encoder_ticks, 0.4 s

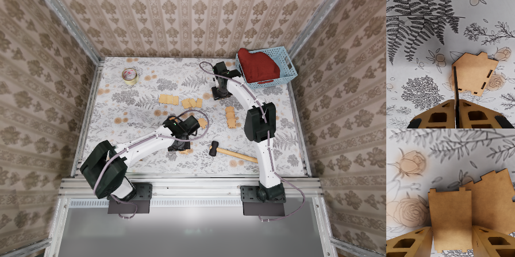R joints 21 147 128 -59 6 5, 511 -130 14, 22 -3 -98, 24 -97 8, 32. L joints -49 100 64 -54 -1 -52, 207 83 57, 2 0 -100, 7 -100 1, 2. Camera 23 21 850, 33 0 -94, 2 -100 1
2288,3715,3500,1377,2115,2110,32,1495,3180,2781,1439,2032,1461,2

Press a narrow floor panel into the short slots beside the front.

2289,3715,3501,1377,2115,2110,22,1487,3186,2775,1444,2019,1452,0
